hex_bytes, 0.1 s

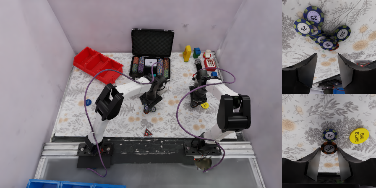R 326 885 459, -1 98 20, 100 1 0, 38. L 19 884 441, 4 100 6, 65 2 -76, 49. Camera 935, -2 86 51, 100 2 0

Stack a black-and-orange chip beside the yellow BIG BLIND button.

8128098348048137FFB3D8137FF8287FB82F7FF731
